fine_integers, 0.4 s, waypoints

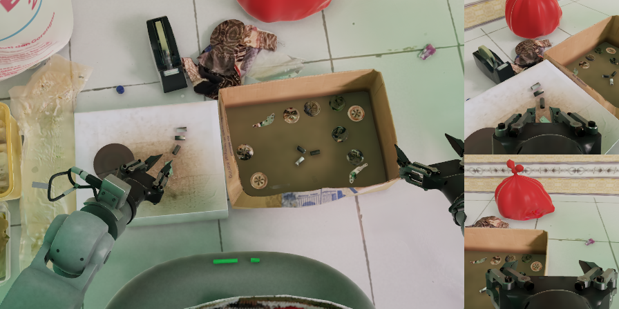R 419 -329 225, 78 22 -59, 24 -97 -4, 97. L 390 152 159, 63 -33 -70, -48 -88 -2, 22. Camera 114 15 1253, 26 1 -97, 2 -100 0
41896,-32889,22542,-26638,-3062,-13425,9660,38977,15209,15870,26573,-6923,11201,2174

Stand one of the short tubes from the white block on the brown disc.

41896,-32889,22542,-26638,-3062,-13425,9660,41688,13685,11980,26785,-6410,10891,2114
